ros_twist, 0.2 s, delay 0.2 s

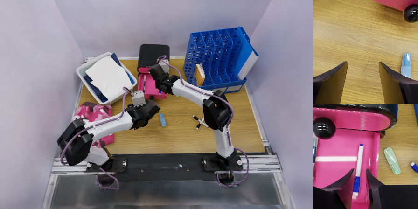R 443 8 134, 78 1 -63, 3 -100 2, 19. L 255 127 104, 72 15 -68, 24 -97 5, 56. Camera -170 42 962, 49 0 -87, -1 -100 0

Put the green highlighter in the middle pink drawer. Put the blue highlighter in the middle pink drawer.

right_twist: {linear: {x: -0.023, y: -0.073, z: -0.019}, angular: {x: 0.01, y: 0.02, z: 0.38}}
right_gripper: {position: 0.019}
left_twist: {linear: {x: -0.016, y: -0.124, z: -0.036}, angular: {x: 0.03, y: 0.07, z: -0.05}}
left_gripper: {position: 0.056}
